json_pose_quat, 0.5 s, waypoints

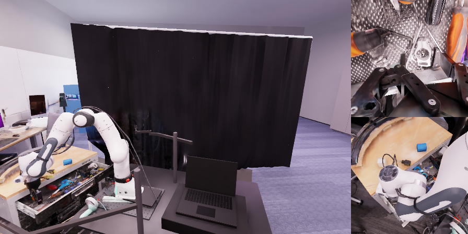R 452 317 -70, -5 2 -100, -97 25 6, 54. Camera -738 932 755, 31 -92 -24, -95 -32 0
{"arm": {"position": [0.452, 0.317, -0.070], "rotation": [0.016, 0.611, -0.791, -0.023], "gripper": 0.054}}

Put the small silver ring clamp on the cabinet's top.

{"arm": {"position": [0.450, 0.324, -0.087], "rotation": [0.017, 0.641, -0.767, -0.022]}}
